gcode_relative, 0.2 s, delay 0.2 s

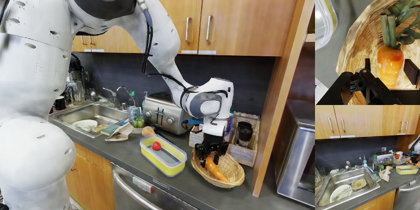R 472 -271 49, -3 0 -100, 77 -64 -2, 56. Camera -80 -370 483, 79 51 -33, 54 -84 1

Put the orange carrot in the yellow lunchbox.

G91 G1 X-0.3 Y0.2 Z0.9 A0.0 B0.0 C0.1 S2.4
